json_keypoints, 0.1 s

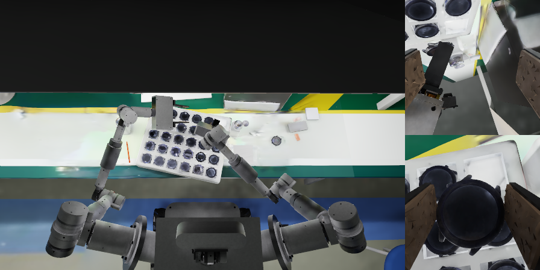R 482 -55 126, 55 -18 -82, -36 -93 -4, 47. L 518 90 195, 18 -82 -54, 95 1 31, 65. Camera 13 31 1369, 32 -2 -95, 0 -100 2
{"right": {"points": [416.7, -33.2, 224.5, 494.2, -23.4, 127.5, 470.0, -85.9, 125.0]}, "left": {"points": [496.1, 188.6, 259.4, 558.3, 90.3, 207.9, 477.9, 89.7, 181.6]}}

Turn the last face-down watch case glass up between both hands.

{"right": {"points": [428.8, -43.4, 204.4, 503.1, -38.4, 106.3, 485.5, -90.6, 105.8]}, "left": {"points": [497.6, 190.8, 259.8, 559.3, 92.5, 208.0, 479.8, 91.9, 182.0]}}
